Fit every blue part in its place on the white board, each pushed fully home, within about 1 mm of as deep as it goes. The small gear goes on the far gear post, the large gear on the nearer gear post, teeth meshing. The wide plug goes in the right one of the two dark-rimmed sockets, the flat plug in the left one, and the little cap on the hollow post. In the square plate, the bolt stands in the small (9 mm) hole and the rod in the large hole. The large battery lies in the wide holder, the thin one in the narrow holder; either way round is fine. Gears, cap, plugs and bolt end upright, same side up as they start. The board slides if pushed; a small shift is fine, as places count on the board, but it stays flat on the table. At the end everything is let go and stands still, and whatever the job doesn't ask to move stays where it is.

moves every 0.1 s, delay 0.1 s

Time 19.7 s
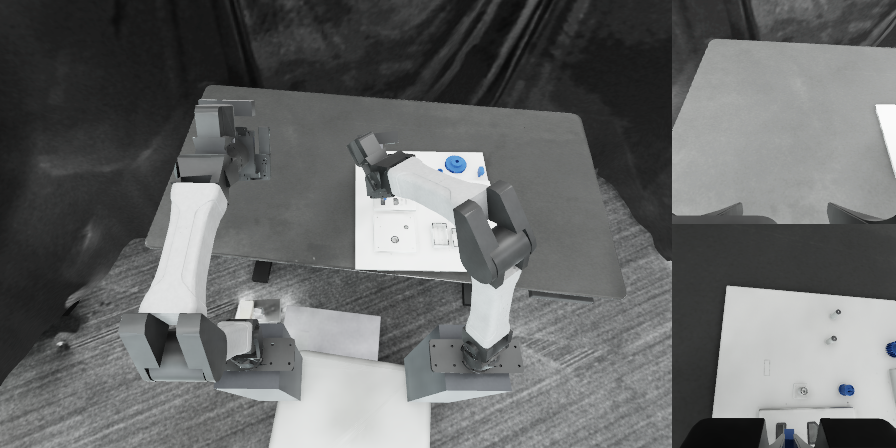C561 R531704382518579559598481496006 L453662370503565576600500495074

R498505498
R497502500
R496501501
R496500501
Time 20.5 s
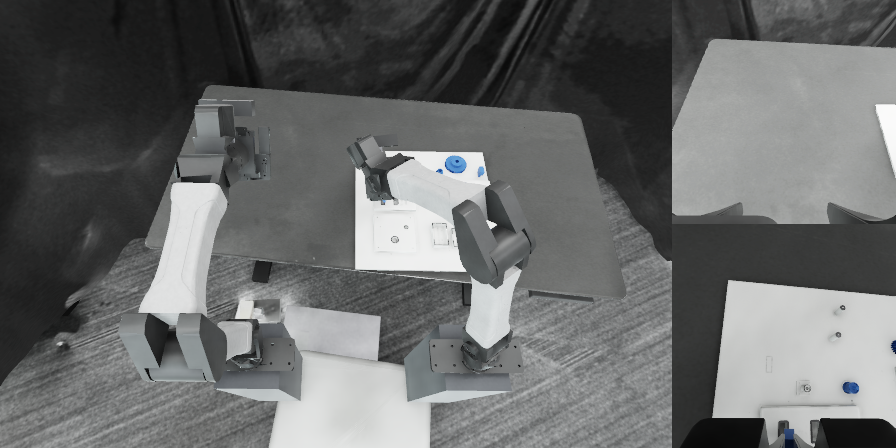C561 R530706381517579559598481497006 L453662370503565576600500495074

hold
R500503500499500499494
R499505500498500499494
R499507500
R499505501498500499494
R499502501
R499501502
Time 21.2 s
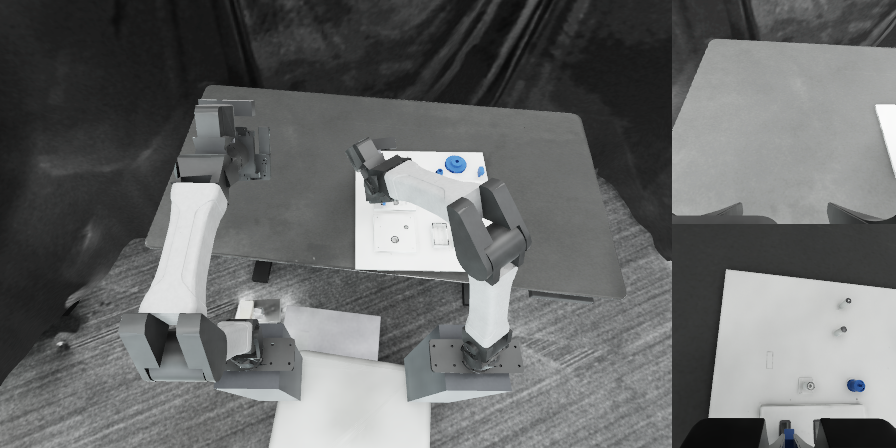C561 R530708381518580557598480498006 L453662370503565576600500495074

R499503502499500500494
R499504502
R499504502
R499504501
R500504501
R500504501
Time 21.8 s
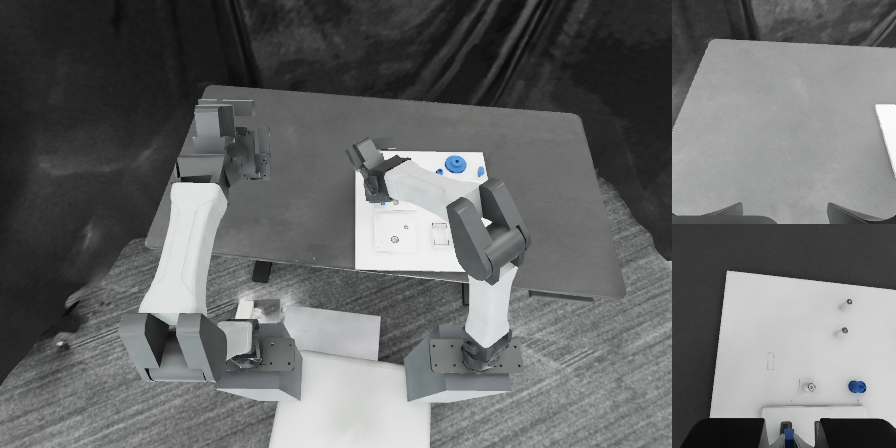C561 R530708381518580557598480498006 L453662370503565576600500495074

R500504500
R501504499
R502504499
R502503498
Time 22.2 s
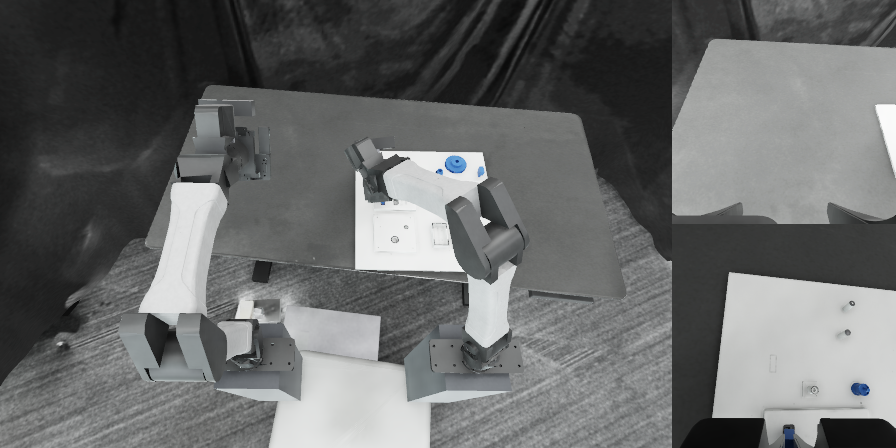C561 R529709382517580557598480498006 L453662370503565576600500495074

R502503498
R496501501500499501494
R491498504502499504494
R487497506503499505494
R485496507503499506494
R483493508504499508494
R481492508504498508494
R481493508504498508494
R481493508504498508494
R485495507504499507494
R489497506503499505494
R491499505502499504494
R491499504502499504494
R494500503502500503494
R496501502501500502494
R499502501501500501494
R501503500500500500494
R501503500
R501504500
R500503500
R500503500
R500503500
R500503500
R500503500
R500503500
R500503500502500503494
R501503499504500505494
R500504499505500508494
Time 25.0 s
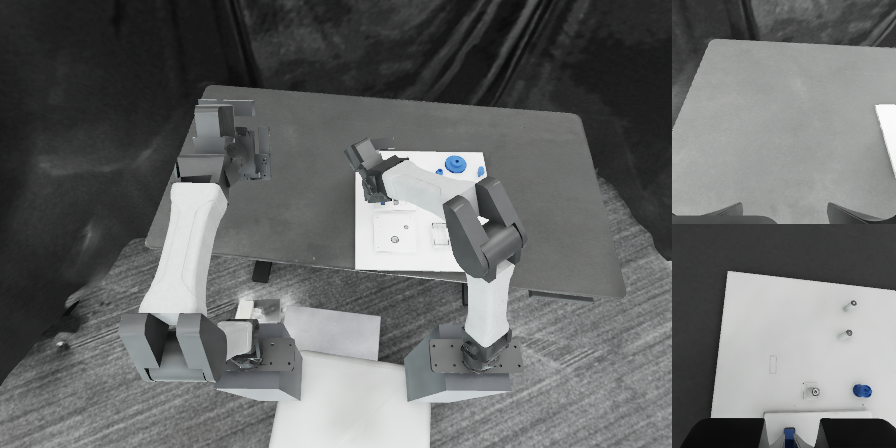C561 R530710382518580558598480498006 L453662370503565576600500495074

R499504498505499510494
R499503498505499511494
R499503498505499512494
R500503498504499512494
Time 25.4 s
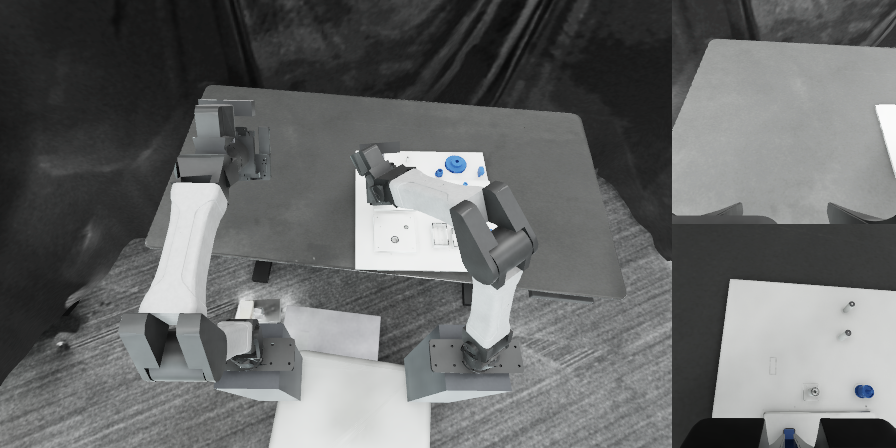C561 R530710382512577563599487497006 L453662370503565576600500495074

R499502498504499512494
R499500498503500509494
R499500498502500506494
R499500498500500504494
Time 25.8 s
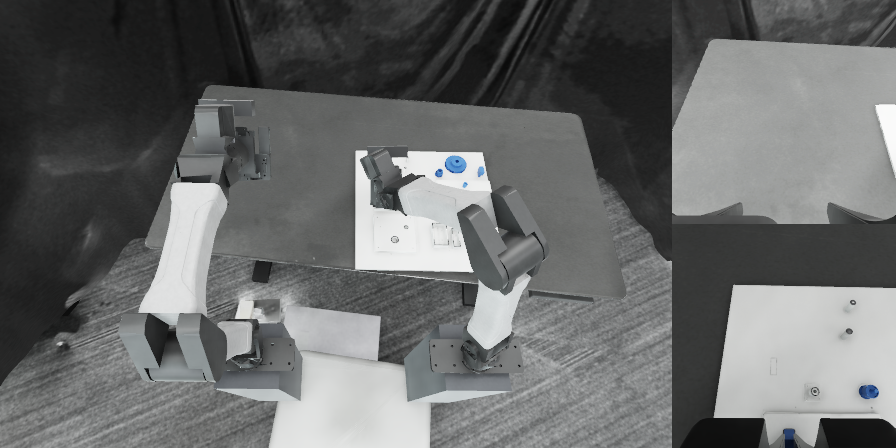C561 R530711382506574567600495497006 L453662370503565576600500495074

R499500498500500504494
R499500498500500504494
R499500498500500504494
R499500498500500504494
R499500498500500503494
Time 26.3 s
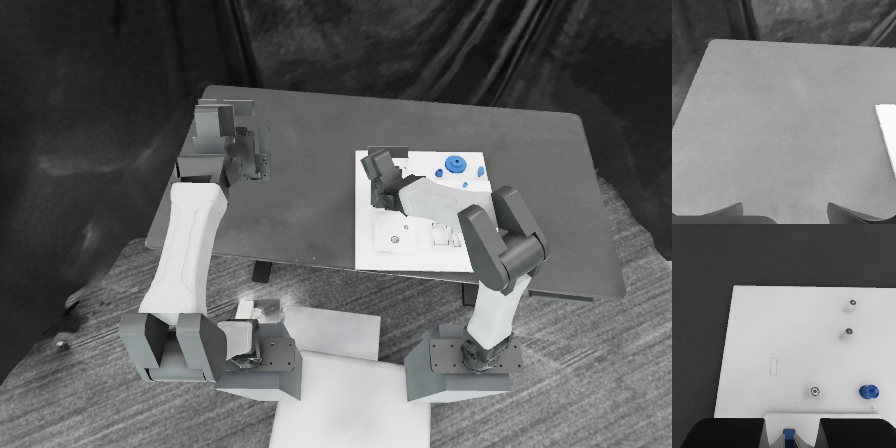C561 R530711382505574567600496497006 L453662370503565576600500495074

R499493502502500502494
R498485506504501501494
R498484506504501501523
R498483506505501501523
R498480507505501501521
R499477507506501502500
R499467507508501503500
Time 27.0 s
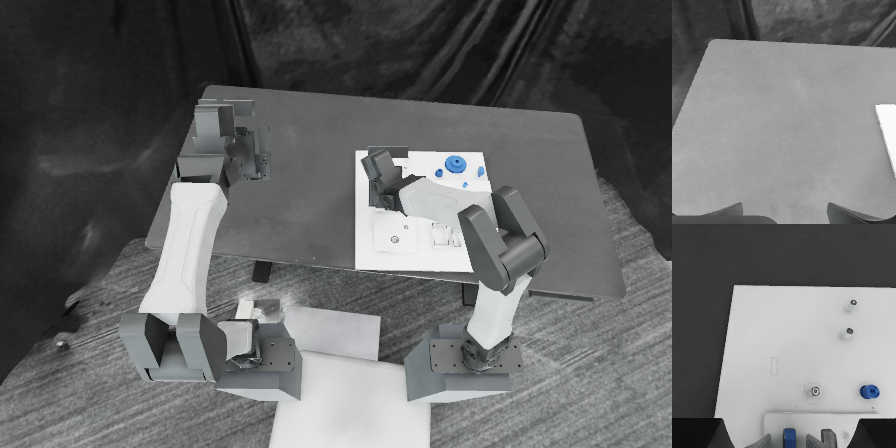C561 R530711382505574567600496497030 L453662370503565576600500495074

R499458508510501504500
R501448509512501505500
R504439510514501506500
R512443513512501505523
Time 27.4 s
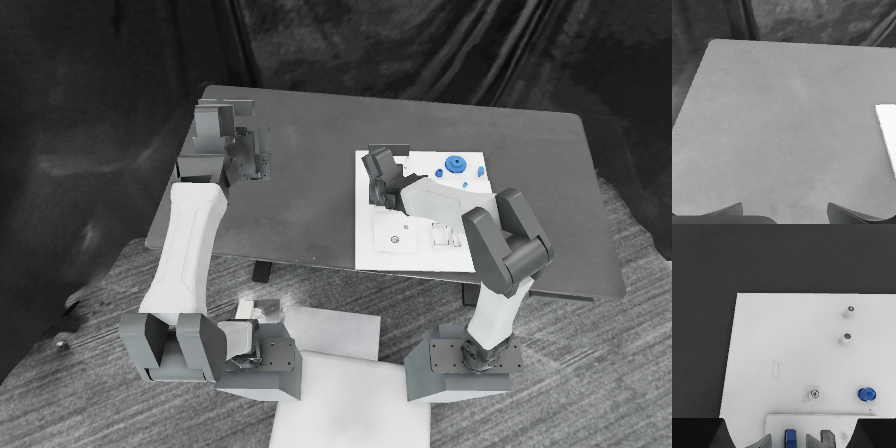C561 R530705383503571570600499497030 L453662370503565576600500495074

R520451515509501503523
R532464520504501501513
R538470523501501500500
R531471520
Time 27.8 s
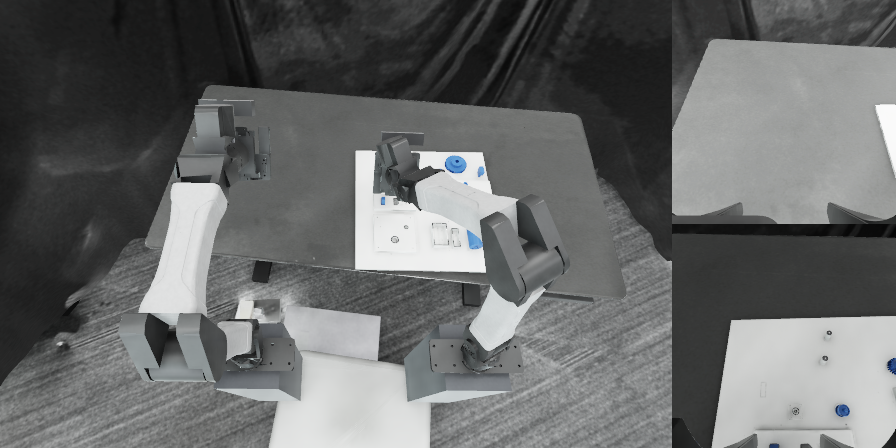C561 R536700387503570572600501495054 L453662370503565576600500495074

R529475520500498500500
R531481518498498499500
R534484520496497499500
R526486514497498498500
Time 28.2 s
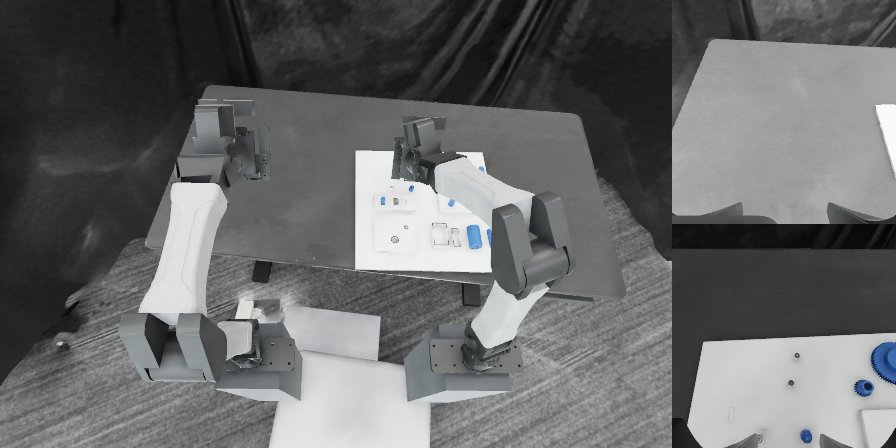C561 R548696395503572570600502493053 L453662370503565576600500495074

R528487513497498498500
R530488514496498498500
R534487519495497498500
R528486515497498498500
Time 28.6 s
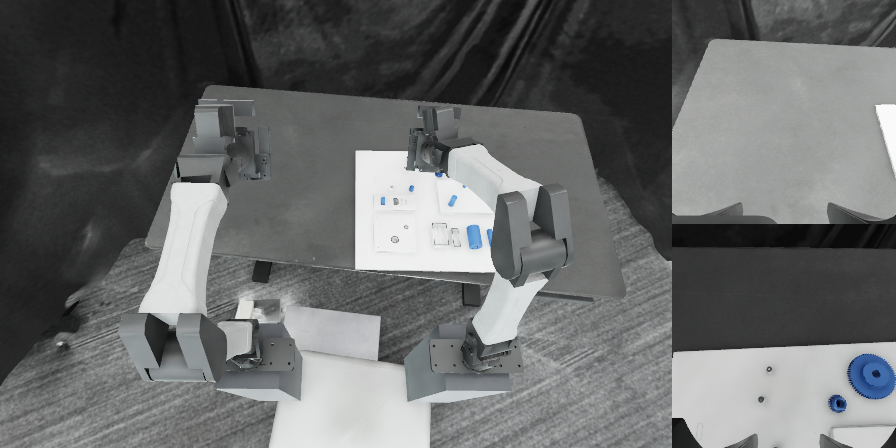C561 R557697399504575566600501493053 L453662370503565576600500495074

R531486513497499498500
R531486512496498498500
R534486518495498498500
R526486513497498498500
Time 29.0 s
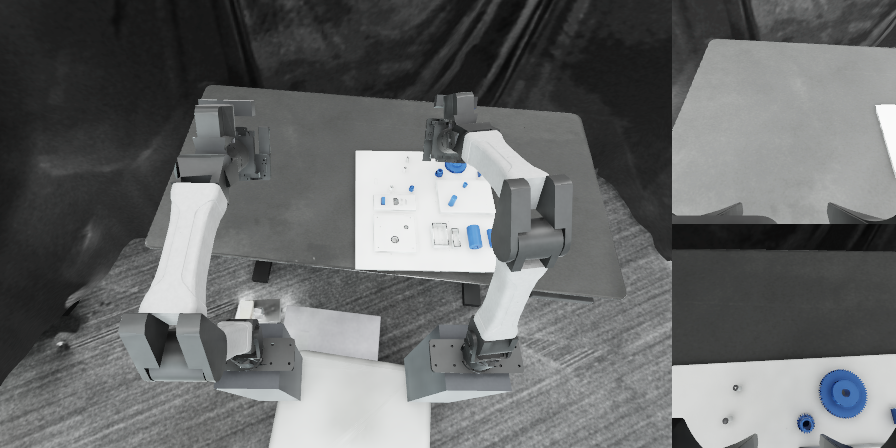C561 R568697406504579561600501492053 L453662370503565576600500495074

R531487511496499498500
R530488509494498498500
R525488511496498498500
R522490509496498499500
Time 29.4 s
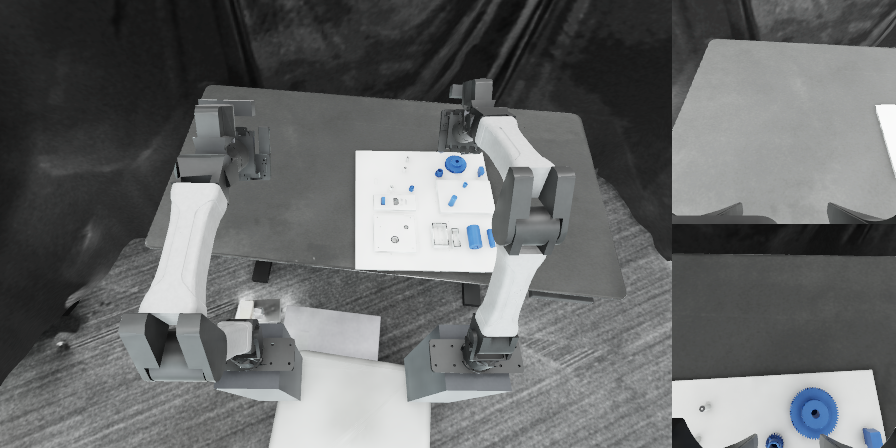C561 R578697412505582558600500492053 L453662370503565576600500495074

R522492504495499498500
R516491503496499498500
R511494500497499498500
R506497497497499499500
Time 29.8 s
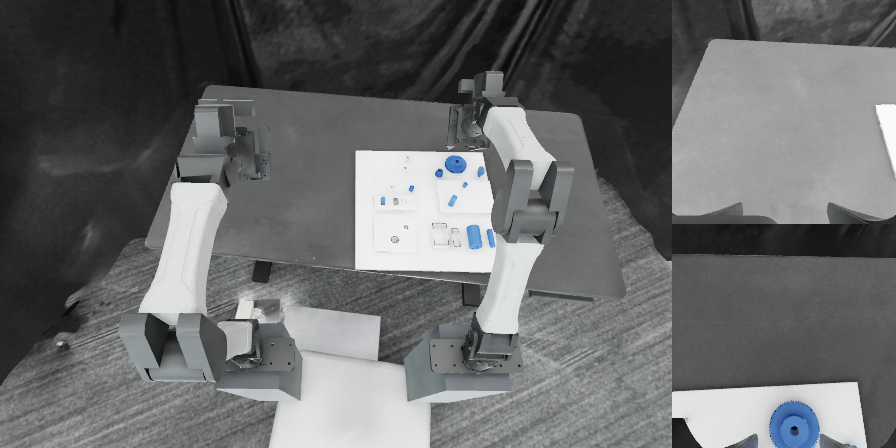C561 R583699414505585553600500491053 L453662370503565576600500495074

R504499498497499499500
R503499500
R503497500
R503493501501499498500
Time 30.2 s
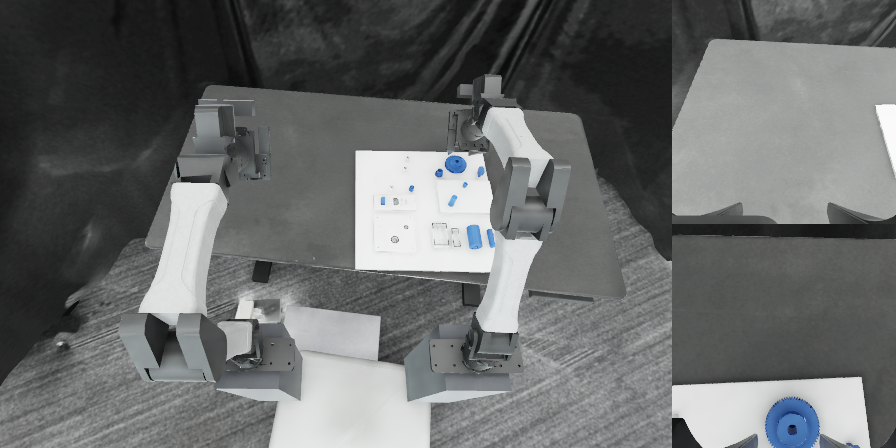C561 R583703413504587549600500492053 L453662370503565576600500495074

R504493501500499498500
R504496501
R504496501
R504493502
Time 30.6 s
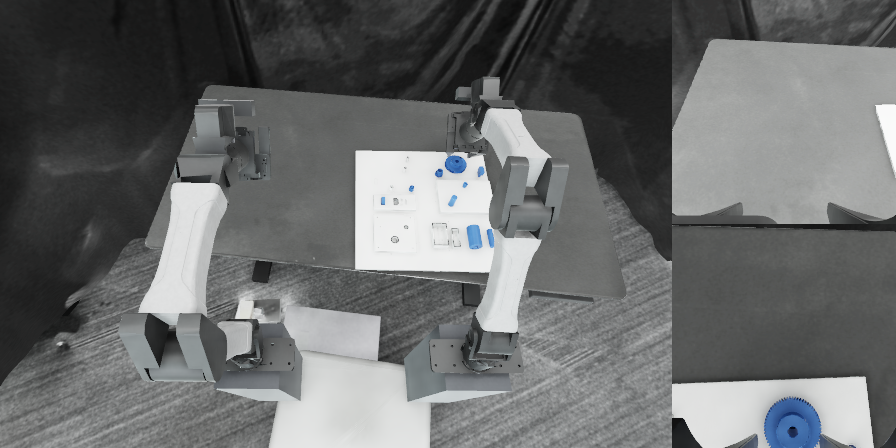C561 R583705413503588548600500493053 L453662370503565576600500495074

R504491502501500498500
R504490502
R504489502
R504487502
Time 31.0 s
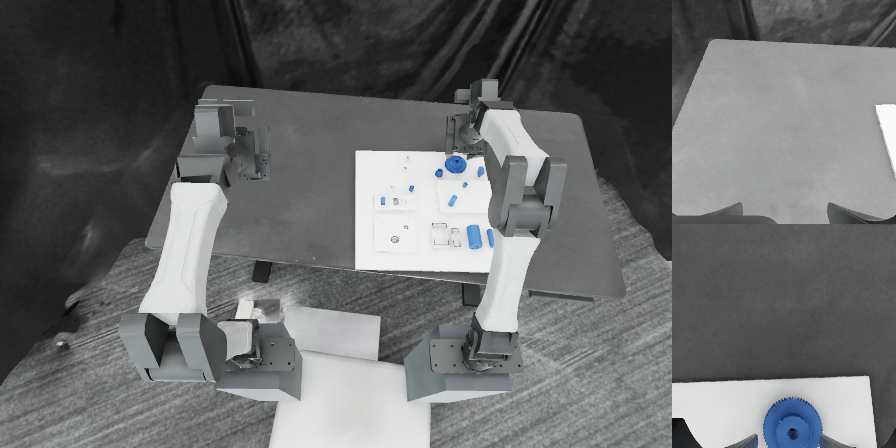C561 R583707412503589546600500493053 L453662370503565576600500495074

R504484503503500498500
R504484504503500498500
R503486502503500499500
R503489501
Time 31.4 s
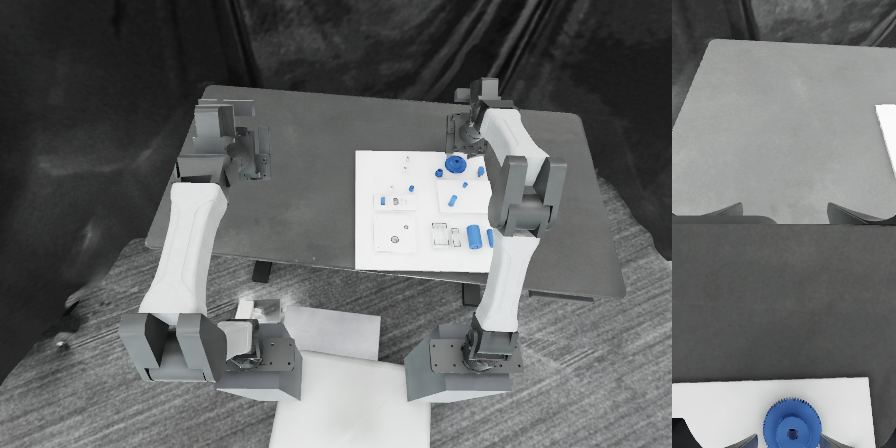C561 R583705413503588547600500494053 L453662370503565576600500495074

R502492500
R502492500
R500492500
R500493500
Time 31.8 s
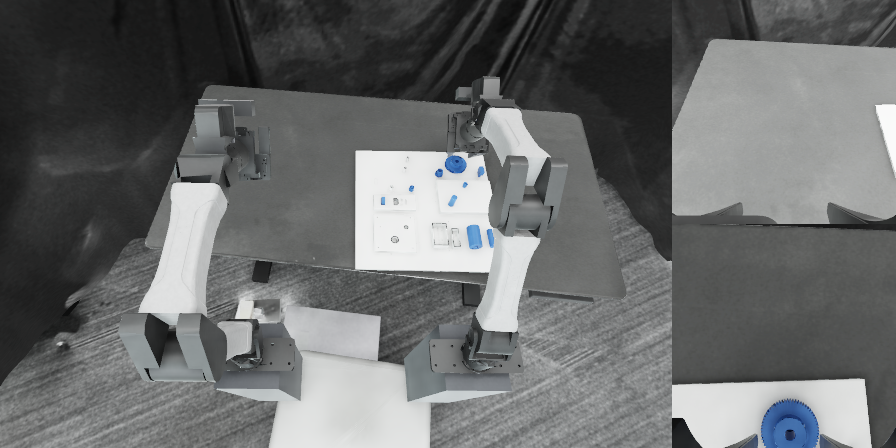C561 R584705413504588547600499494053 L453662370503565576600500495074

R500494499
R500498499
R500502499
R500505498
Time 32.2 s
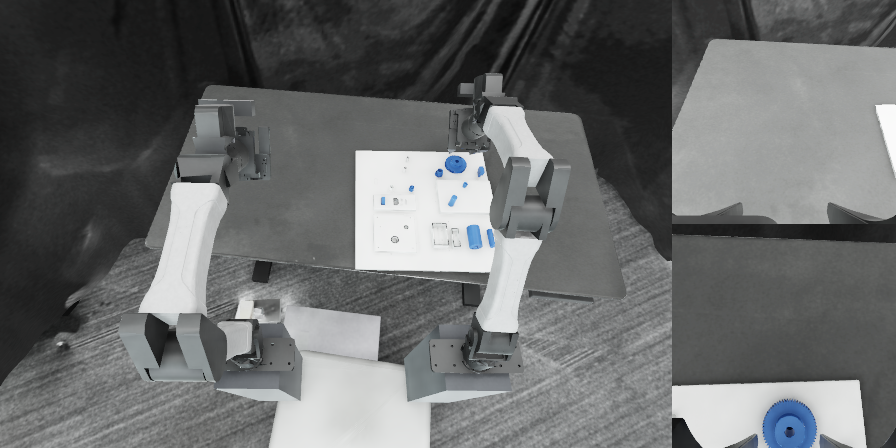C561 R584702414504587550600499494053 L453662370503565576600500495074

R500506498
R500506498
R500505499
R500503500
R500502501
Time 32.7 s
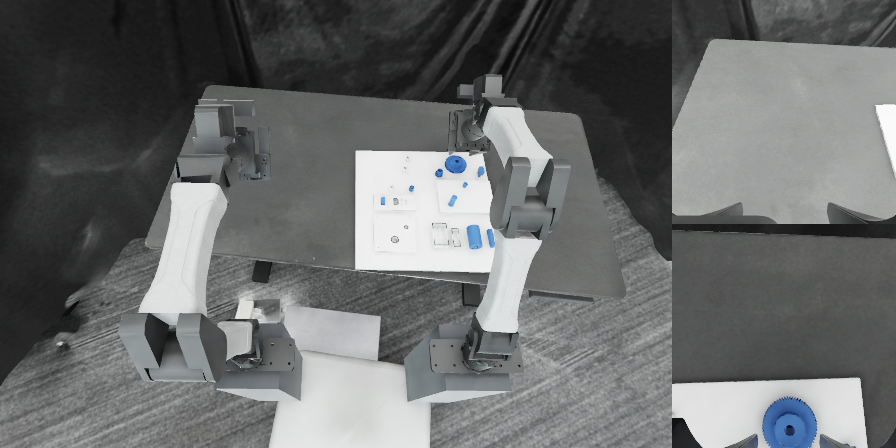C561 R584703413504587549600499494053 L453662370503565576600500495074

R500502501
R500502501
R500502501
R500502501
R500502501
R500505500499501500500
R500508500
R500513500497501500500
R500516500496500500500
R500517499496500500500
R500518499496501500500
R500516500496501500500
R500515500497501500500
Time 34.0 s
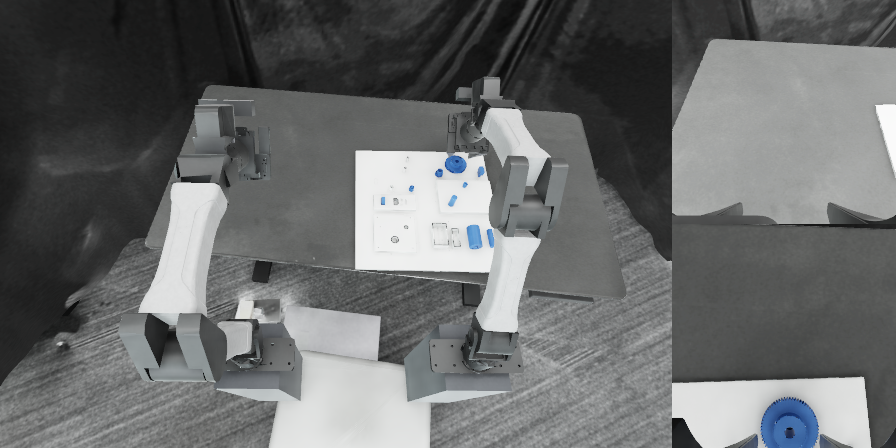C561 R584705413504588547600499494053 L453662370503565576600500495074

R500516500497501500500
R501515500497500500500
R501515500497500500500
R500515500497501500500
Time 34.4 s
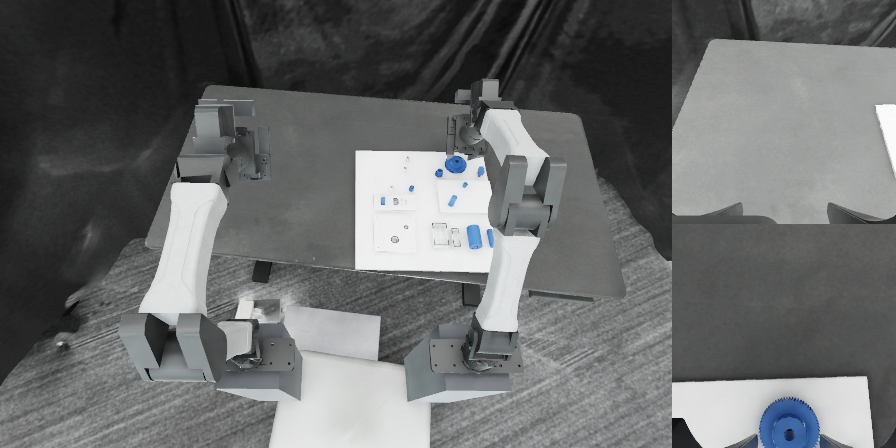C561 R584707412504589546600499493053 L453662370503565576600500495074

R500513500
R500511501
R500509501
R500509501
